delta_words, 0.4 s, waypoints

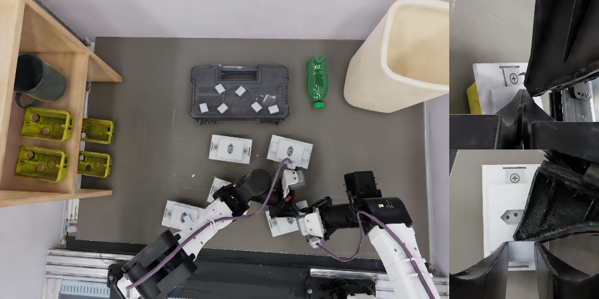R 172 763 -100, -74 65 -17, -25 -3 97, 26. L 163 794 -95, 93 24 -28, -2 -72 -70, 0. Camera 861, -6 99 11, 100 6 0

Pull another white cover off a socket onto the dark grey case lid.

R down 2 tipaway 0 close 26 L left 4 up 23 near 6 tipleft 1
